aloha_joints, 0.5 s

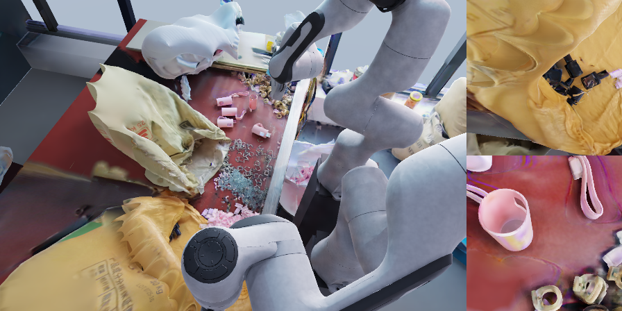R joints -109 15 56 -158 -1 173 -17, 282 -446 85, 24 4 -97, 14 -99 -1, 44. L joints 14 -34 21 -152 13 119 69, 298 361 312, 0 -1 -100, 2 -100 1, 78. Camera 248 471 1002, 11 -53 -84, -98 -20 0
[0.238, -0.585, 0.358, -2.651, 0.220, 2.082, 1.199, 1.00, -1.900, 0.270, 0.970, -2.764, -0.011, 3.022, -0.303, 0.57]

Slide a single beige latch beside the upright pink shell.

[0.238, -0.585, 0.358, -2.651, 0.220, 2.082, 1.199, 1.00, -1.645, 0.172, 0.731, -2.755, -0.127, 2.935, -0.119, 0.60]
